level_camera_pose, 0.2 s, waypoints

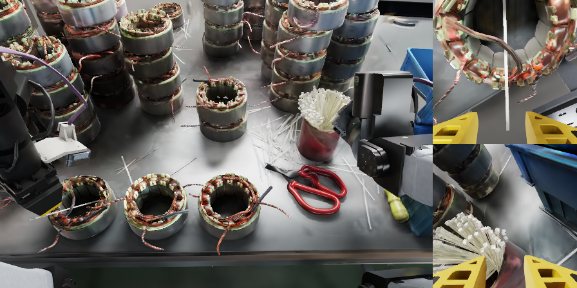R 263 397 416, 31 50 81, 70 46 -55, 26. L -307 432 269, -6 99 -11, 80 -2 -60, 34. Camera 539, -2 74 67, 100 2 0
R566599354531550581570546445026 L423608317494599489580498440034

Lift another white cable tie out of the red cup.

R567602358530548582570548446026 L423605318494599489580499440035
